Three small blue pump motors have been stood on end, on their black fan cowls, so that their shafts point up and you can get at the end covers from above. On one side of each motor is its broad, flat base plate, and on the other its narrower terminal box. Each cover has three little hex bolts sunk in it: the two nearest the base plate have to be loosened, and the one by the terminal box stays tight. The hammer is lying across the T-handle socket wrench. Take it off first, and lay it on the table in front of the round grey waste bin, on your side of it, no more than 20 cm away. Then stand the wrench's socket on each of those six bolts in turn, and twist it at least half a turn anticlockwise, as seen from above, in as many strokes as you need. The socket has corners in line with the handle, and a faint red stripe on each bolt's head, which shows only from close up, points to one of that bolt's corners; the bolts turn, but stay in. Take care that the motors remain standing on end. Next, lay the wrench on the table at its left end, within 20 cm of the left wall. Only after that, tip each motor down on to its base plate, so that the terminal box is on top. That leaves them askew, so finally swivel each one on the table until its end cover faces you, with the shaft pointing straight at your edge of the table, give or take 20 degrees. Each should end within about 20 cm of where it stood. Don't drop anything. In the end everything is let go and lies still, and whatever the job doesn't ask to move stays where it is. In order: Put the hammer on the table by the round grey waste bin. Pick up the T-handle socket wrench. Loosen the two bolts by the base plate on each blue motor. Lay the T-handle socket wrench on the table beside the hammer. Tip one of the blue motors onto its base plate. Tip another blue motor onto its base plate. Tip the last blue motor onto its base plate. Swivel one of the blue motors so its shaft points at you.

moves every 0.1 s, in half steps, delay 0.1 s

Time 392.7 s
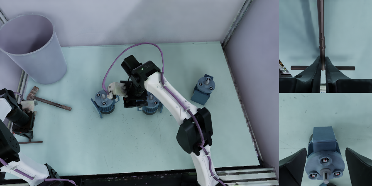C561 R502702352471596502481492598067 L382729317501600497600499506007

L496524512
L496526512
L496526512
L500500500500500500494
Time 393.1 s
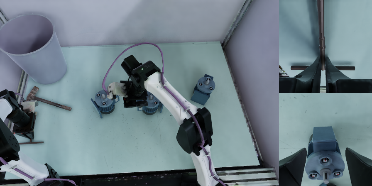C561 R502702352471596502481492598067 L382730317501600497600499506007

hold
L500498500
hold
L500500502500500500524
L498500502502500500524
L498500502502500500521
L500500502
hold
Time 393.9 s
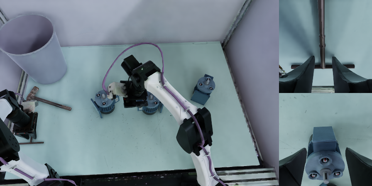C561 R502702352471596502481492598067 L382730317501600497600499506030

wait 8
R502518502497500496500 L500474502
R501536504491502493500 L500448502
R503548504487502490500 L506422503
R504562503485502488500 L507400507
R506566499483500488500 L517392508
